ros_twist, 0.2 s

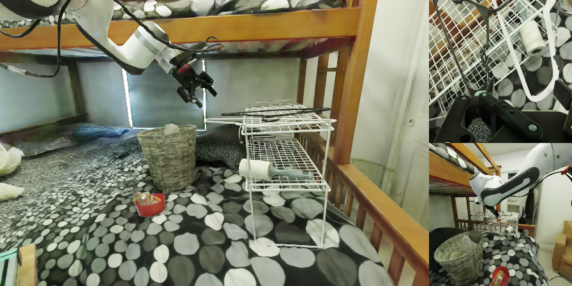R 705 204 412, 43 -55 -72, -90 -16 -41, 83. Camera 219 -481 510, 57 77 -30, 80 -60 -1

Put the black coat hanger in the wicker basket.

twist: {linear: {x: 0.095, y: 0.070, z: -0.012}, angular: {x: -0.27, y: 0.02, z: 0.46}}
gripper: {position: 0.084}
